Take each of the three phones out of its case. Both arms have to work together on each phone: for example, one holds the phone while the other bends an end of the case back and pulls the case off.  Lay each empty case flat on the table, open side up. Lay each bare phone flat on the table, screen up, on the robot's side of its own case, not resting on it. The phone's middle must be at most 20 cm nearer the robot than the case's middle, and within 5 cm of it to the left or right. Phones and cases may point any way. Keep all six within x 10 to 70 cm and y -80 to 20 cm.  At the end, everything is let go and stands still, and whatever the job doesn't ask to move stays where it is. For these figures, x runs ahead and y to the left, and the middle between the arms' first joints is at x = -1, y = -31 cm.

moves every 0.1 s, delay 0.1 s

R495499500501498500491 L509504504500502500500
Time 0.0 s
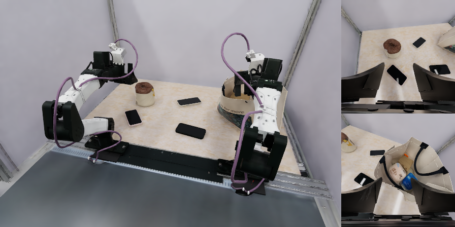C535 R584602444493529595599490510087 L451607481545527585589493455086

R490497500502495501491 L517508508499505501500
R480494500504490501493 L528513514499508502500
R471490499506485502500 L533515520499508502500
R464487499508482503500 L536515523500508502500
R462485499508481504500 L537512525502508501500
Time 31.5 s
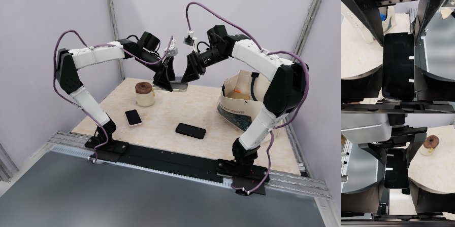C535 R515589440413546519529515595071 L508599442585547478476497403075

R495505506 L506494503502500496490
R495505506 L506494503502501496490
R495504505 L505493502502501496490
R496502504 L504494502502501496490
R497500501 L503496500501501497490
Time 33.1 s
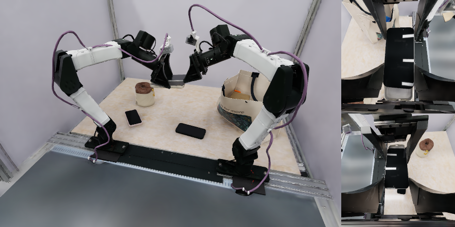C535 R519588443413545522527505596071 L504597447588543481480499402075

R530500484504498502490 L467510500499504502490
R515505485500497501490 L475512498499505503490
R503507487497496500490 L486518507498505503490
R500509490496497500490 L492523519498504503490
R501509491496498499490 L496522519498503502490
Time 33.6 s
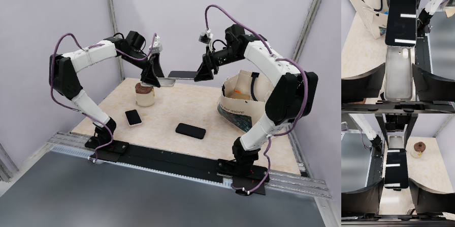C535 R528585441412540526527496596071 L494598451589543483481501402075

R501509492496499499490 L502522524498502502490
R502506493496499499490 L506521525499502501490
R501503495 L508519529501501500490
R501500496 L511520536
L513519539502500500490
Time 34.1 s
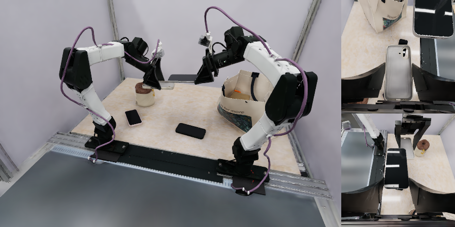C535 R528588439412542523525500597071 L494608463587547483483496401075

L514517540503500499490
R503497500 L516512541504499498490
R507497500 L517509543505499498490
R510496500 L518509543505499498490
R512495504501503500490 L518511545505499498490
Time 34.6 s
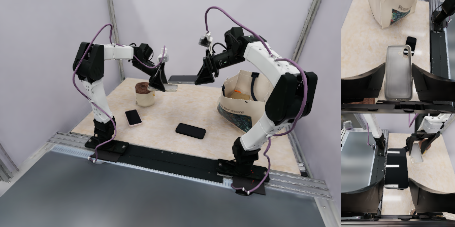C535 R529588438412542522525501597071 L499618477586548485486494401075

R511492506502504501490 L517513544504498499490
R511490508502505501490 L517513544504498499490
R505490516503507501490 L517512544504497500490
R499491522503509501490 L518513545504497500490
R494491528503511501490 L517514545504496501490
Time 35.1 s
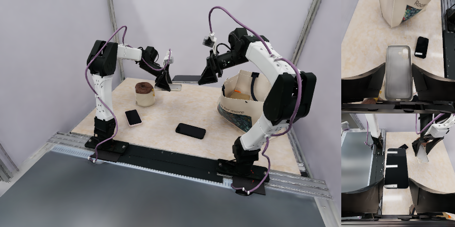C535 R532589440413542525529502596071 L505626492587548488488495401075

R491499537502515500490 L516516546503496502490
R488508543501517500490 L515518546502495502490
R487517549500519500490 L515518546502495502490
R487525553499521500490 L514520545502494503490
R488527556501523500490 L514520545502494503490
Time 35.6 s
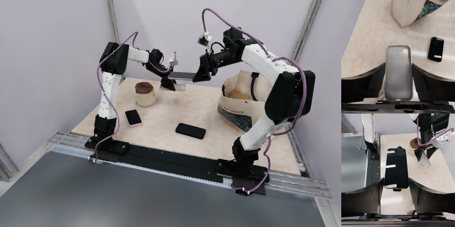C535 R528589446415541533536501593071 L511633506588547490491497400075

R488526556502523500490 L514520545502494503490
R493515546504519501490 L509513533502495503490
R493514546505519502490 L508514532501495503490
R492516546505519502490 L509515533501495503490
R489522549505520502490 L513518540501495503490
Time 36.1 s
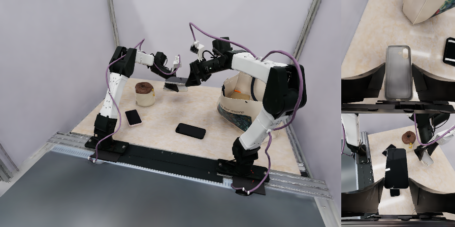C535 R523601459422543546552503585071 L517641520587548494495497400075

R491517541504517501490 L508518530500495503490
R493518542505518502490 L505521526499495504490
R494516543506519502490 L504520524499495504490
R491520547507520503490 L508518532501496503490
R494516539506517502490 L505516524500496504490
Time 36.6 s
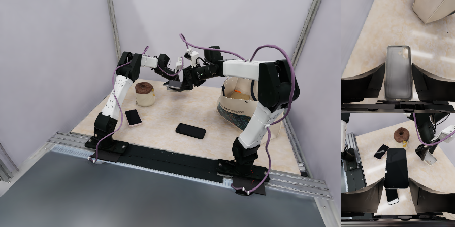C535 R519612468429545555562503578071 L522648532587548498498499400075

R494519539506517502490 L502520518498496504490
R495517539507517503490 L500520512497496505490
R491520543508518504490 L502519515498496504490
R494516536506516503490 L501515513499497504490
R496518535506516503490 L498517507498497504490
